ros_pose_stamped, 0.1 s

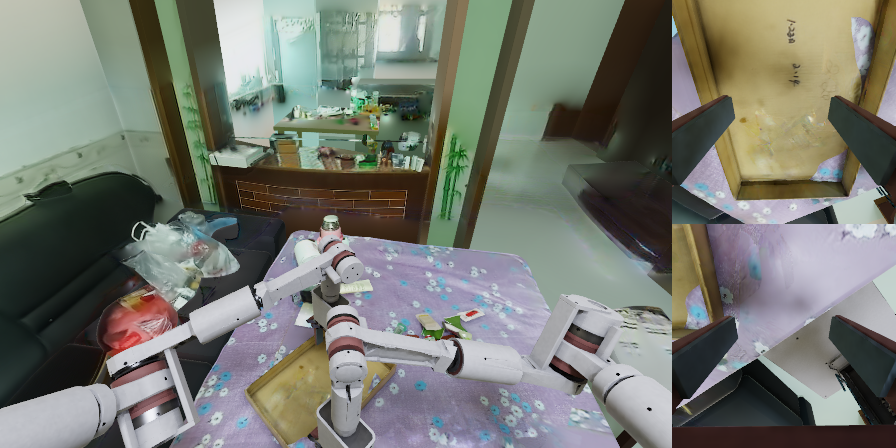R 344 -17 74, -1 1 -100, -74 -67 0, 78. L 597 0 77, 1 0 -100, -74 -67 -1, 78. Base. Head 0 32. Camera 108 1 742, 85 -2 -52, -2 -100 1
right_pose: {position: {x: 0.3442, y: -0.0174, z: 0.0742}, orientation: {x: -0.915, y: 0.403, z: 0.006, w: 0.002}}
right_gripper: {position: 0.0780}
left_pose: {position: {x: 0.5965, y: -0.0002, z: 0.0772}, orientation: {x: -0.914, y: 0.407, z: -0.005, w: 0.001}}
left_gripper: {position: 0.0782}
base: {forward: 0.0000, left: 0.0000, turn_left: 0.000}
head: {pan: 0.000, tilt: 0.556}

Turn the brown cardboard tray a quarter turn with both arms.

right_pose: {position: {x: 0.3440, y: -0.0174, z: 0.0745}, orientation: {x: -0.915, y: 0.403, z: 0.006, w: 0.001}}
left_pose: {position: {x: 0.5966, y: -0.0003, z: 0.0773}, orientation: {x: -0.913, y: 0.408, z: -0.006, w: 0.001}}
base: {forward: 0.0098, left: 0.0003, turn_left: 0.004}
